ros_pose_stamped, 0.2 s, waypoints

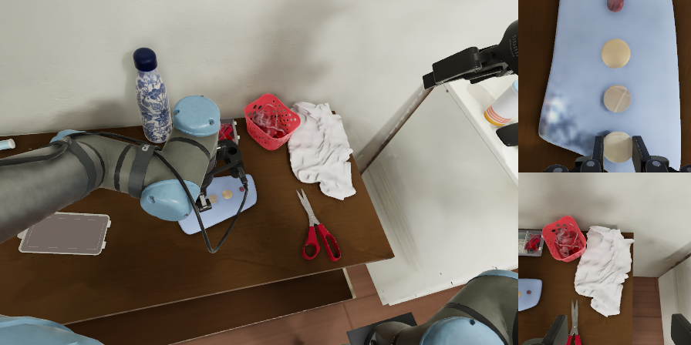R 378 -402 432, 47 1 -88, 2 -100 0, 87. L 436 -8 38, 0 0 -100, -99 -16 0, 27. Camera 89 38 749, 47 -26 -84, -26 -96 15
right_pose: {position: {x: 0.3784, y: -0.4024, z: 0.4317}, orientation: {x: -0.970, y: -0.008, z: -0.243, w: 0.002}}
right_gripper: {position: 0.0871}
left_pose: {position: {x: 0.4365, y: -0.0079, z: 0.0378}, orientation: {x: 0.760, y: -0.650, z: 0.001, w: 0.001}}
left_gripper: {position: 0.0271}

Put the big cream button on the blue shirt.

left_pose: {position: {x: 0.4362, y: -0.0093, z: 0.0290}, orientation: {x: 0.761, y: -0.649, z: 0.002, w: 0.001}}
left_gripper: {position: 0.0003}
